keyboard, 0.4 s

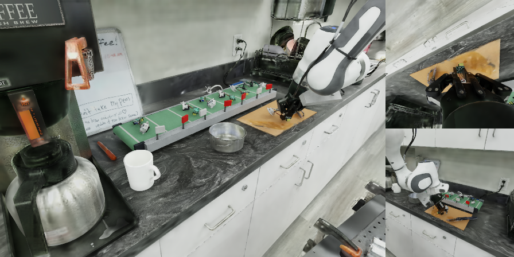R 363 394 786, -7 95 31, -97 1 -24, 24. Camera 425, 0 49 87, 100 1 0

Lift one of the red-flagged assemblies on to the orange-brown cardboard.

> s1 x24
